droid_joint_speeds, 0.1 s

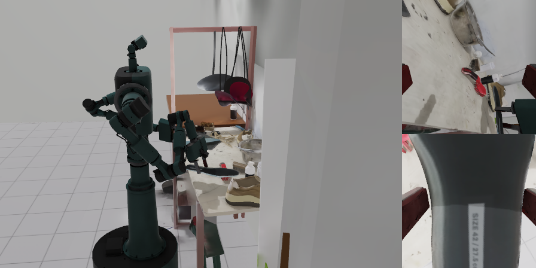R joints 128 -100 24 103 16 -130 -74, 314 -169 83, 25 -17 -95, -57 -82 0, 71. L joints -20 -93 133 -140 13 0 -38, 252 220 121, 91 -39 -16, -2 -43 90, 86. Camera 79 -1766 855, 13 93 -34, 99 -14 0

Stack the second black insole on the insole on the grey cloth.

[0.30, -0.82, 0.29, -1.07, -0.18, 0.06, 0.07, 0.64, -0.60, 0.07, 0.40, 0.08, 0.74, 0.79, 0.62, 0.00]
